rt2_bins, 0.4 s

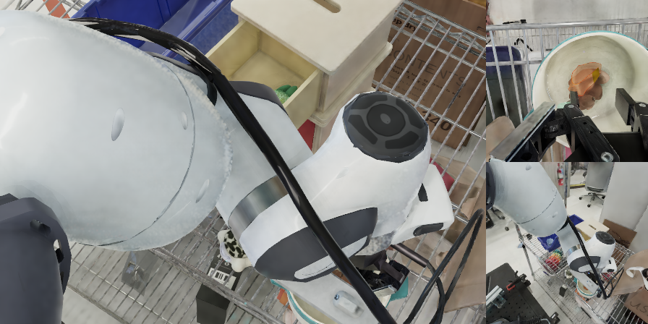R 603 -110 47, 1 1 -100, -2 100 0, 45. Camera 275 -207 910, 39 28 -88, 59 -81 0

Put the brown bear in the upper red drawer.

0 129 127 128 128 128 128 126
